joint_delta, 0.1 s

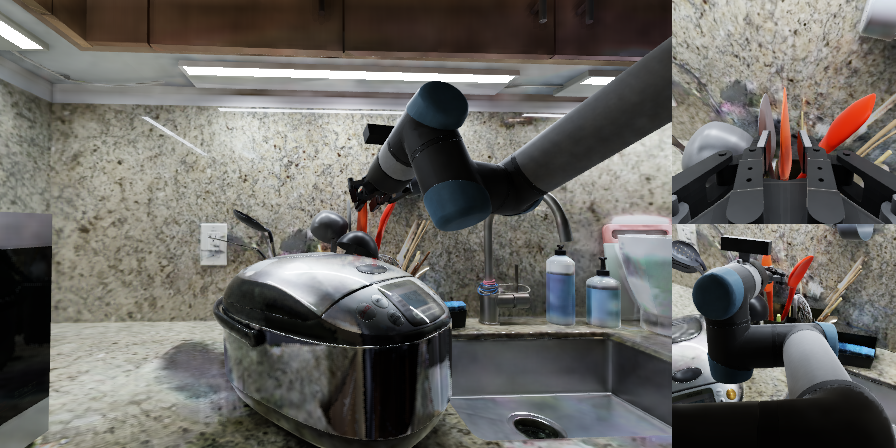R joints -207 -50 78 -184 -104 7, 815 -329 302, 68 -62 -40, -68 -74 0, 25. Camera 516 296 253, 52 -86 1, -86 -52 0

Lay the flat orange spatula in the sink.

R497512490504501499501
